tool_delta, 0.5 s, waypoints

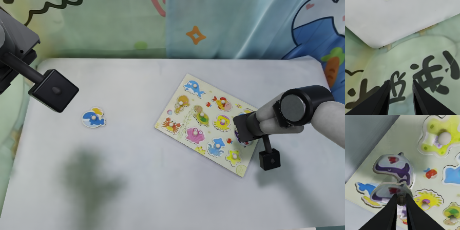R 240 558 185, 4 99 16, -97 8 -25, 11. L -243 294 184, -37 91 19, -45 0 -89, 27. Camera 607, 6 93 38, 100 -6 0

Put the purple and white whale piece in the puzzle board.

R506487512499498486489 L500500500500500500501
